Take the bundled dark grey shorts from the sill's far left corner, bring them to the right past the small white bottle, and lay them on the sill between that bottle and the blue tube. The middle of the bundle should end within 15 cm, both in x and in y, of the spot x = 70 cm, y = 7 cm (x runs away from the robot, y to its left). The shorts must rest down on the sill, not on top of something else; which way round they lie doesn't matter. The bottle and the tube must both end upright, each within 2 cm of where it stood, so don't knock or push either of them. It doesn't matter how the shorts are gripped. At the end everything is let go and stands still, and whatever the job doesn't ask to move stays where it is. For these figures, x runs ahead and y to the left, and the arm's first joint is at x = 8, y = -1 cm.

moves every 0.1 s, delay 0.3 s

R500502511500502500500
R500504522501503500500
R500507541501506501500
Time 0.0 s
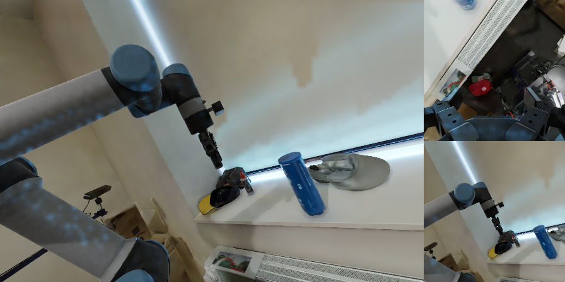C501 R496520369498600499496499400085

R499509551502507501500
R499511565502510501500
R499512570503510501500
R499513574502511502500
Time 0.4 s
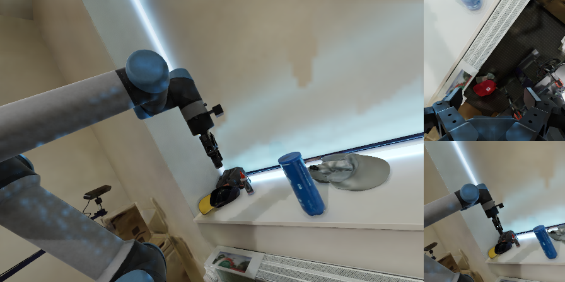C501 R496521378498600501491500400085

R499513574502511502500
R499513574502511501500
R499513574503511501500
R498513574503511501500
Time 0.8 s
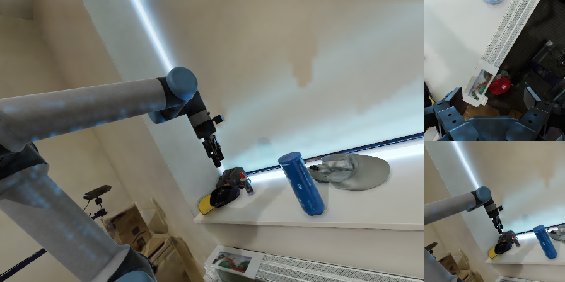C501 R496525404497600504478503403085

R498513574503511502500
R499513574502511502500
R499514574502511502500
R499514574502511501500
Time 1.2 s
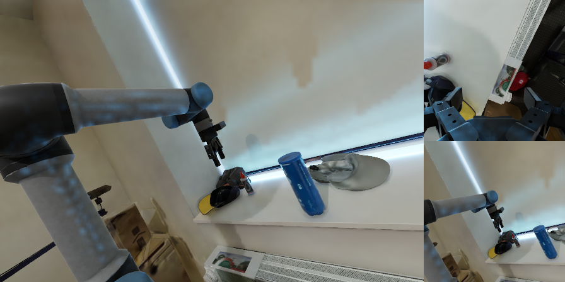C501 R496530431497600508464506407085

R498514574502511501500
R498514574502511501500
R498514574502511502500
R499515574502511502500
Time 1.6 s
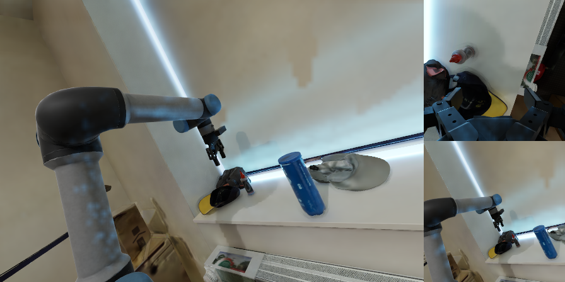C501 R496534458496599512451508413085

R499514574502511502500
R498515574502511501500
R498515573502511501500
R498515571502511501500
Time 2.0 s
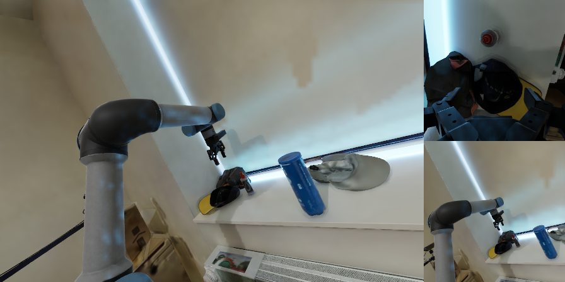C501 R497538485497599515440510421085

R498515569502511502500
R498513559502509502500
R499512549501507501500
R499509532500504501500
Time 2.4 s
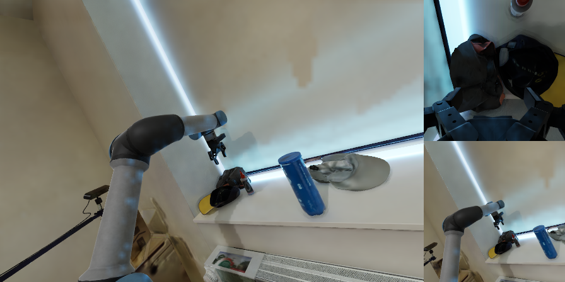C501 R497542512498598519429512431085

R498508521500503501500
R498506508
R498505503
R498503500
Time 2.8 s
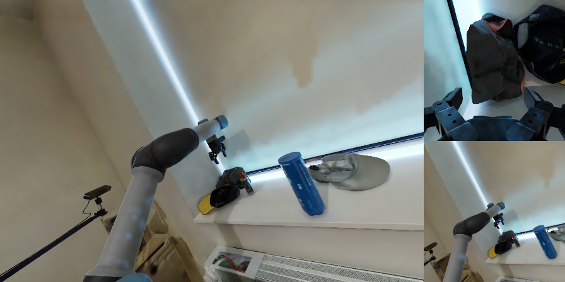C501 R497545529499598521423513437085

R498504500
R499504500
R499503500
R499502499
hold
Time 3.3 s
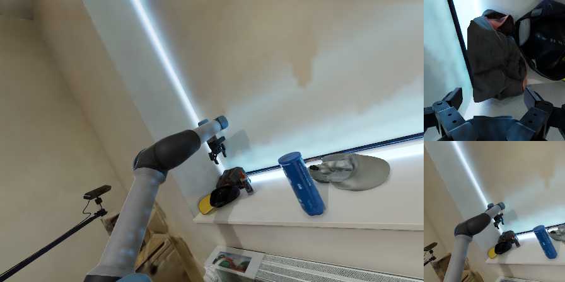C501 R496546530498598522423512438085

hold
hold
hold
hold
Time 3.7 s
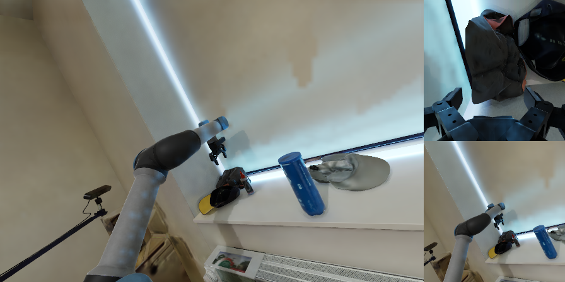C501 R496547530498598521423512438085

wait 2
R506507500
R512515501499500501500
R521527501498500502500
R525534501497500503500
R522535500497500503500
R515530500
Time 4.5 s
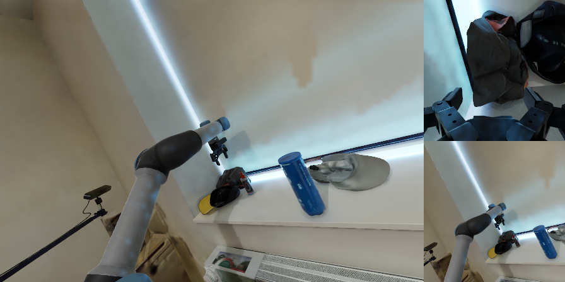C501 R498549530498598521423512438085

R508526500
R505525500
R503525500
R502526499
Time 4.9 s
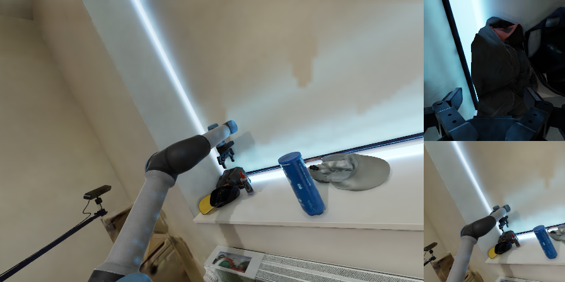C501 R505560530495598518422507437085

R501524499
R501521499
R501513499
R501509499
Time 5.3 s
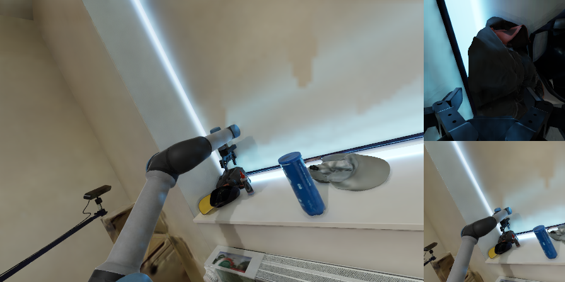C501 R506566531495598518422508437085

R501506499499501500460
R501505500499501500460
R501505500499500500460
R500503500500500500460
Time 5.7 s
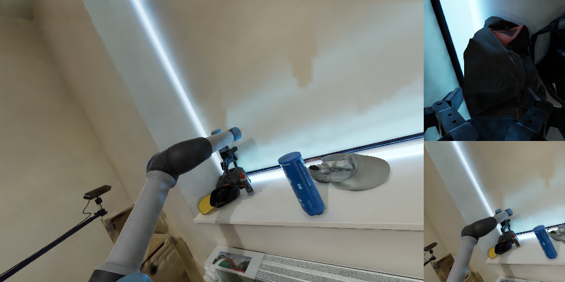C501 R506570531495598518422507437084

R500501500500500500460
R500502499500500500460
R500502499500500501467
R500502499500500501468
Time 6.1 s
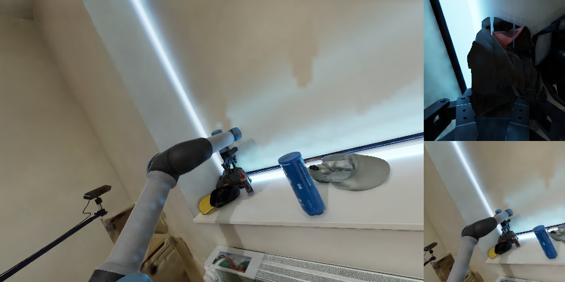C501 R506571531495598518422507438038

R500502499499500500468
R500502499499500500468
R500502499
hold
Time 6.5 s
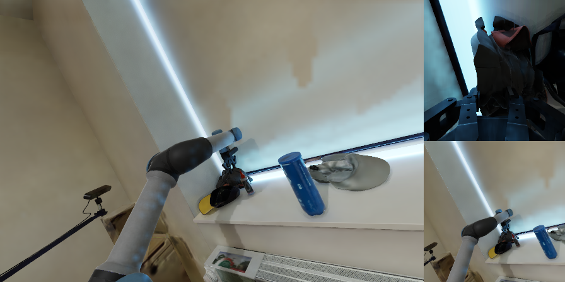C501 R506571531494598518422507437032

hold
hold
hold
hold
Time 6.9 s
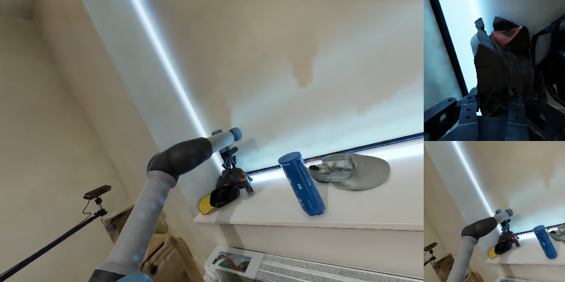C501 R506571531495598518422507437032

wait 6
R498489498
R497477496
R495460494
R494451494500500500475
R493438493500500500480
R492431492501500499481
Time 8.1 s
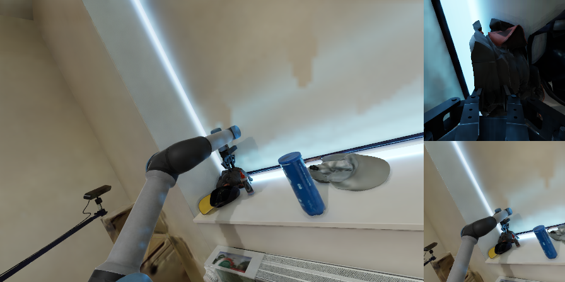C501 R505567529494598517422506437022

R491423487501501499481
R490419484502501498490
R490417479503501497490
R490419476504500496490
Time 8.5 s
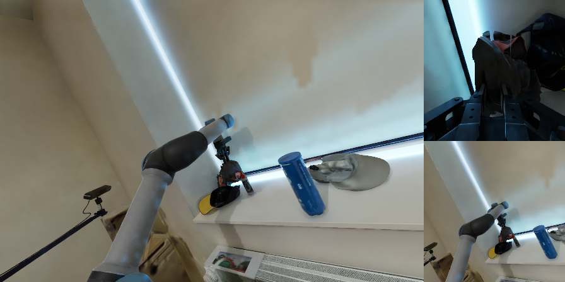C501 R503547526494598517422506437019

R491429476504500496490
R492439479503500497490
R495457485502500498490
R497469489
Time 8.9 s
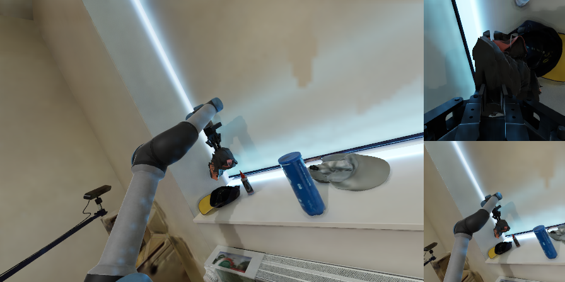C501 R500523520497598519422509438019

R499484495
R500489497
R500493499
R500493499
